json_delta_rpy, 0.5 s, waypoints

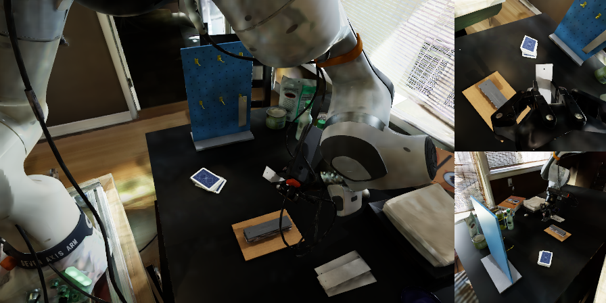R 501 -69 131, -20 71 -67, 80 52 31, 31. Camera 160 -400 626, 37 66 -65, 86 -51 -2

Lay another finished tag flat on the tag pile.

{"arm": {"position": {"x": 3.5, "y": -170.9, "z": -40.7}, "rotation": {"roll": -28.5, "pitch": -11.9, "yaw": 27.3}, "grip": 0.24}}
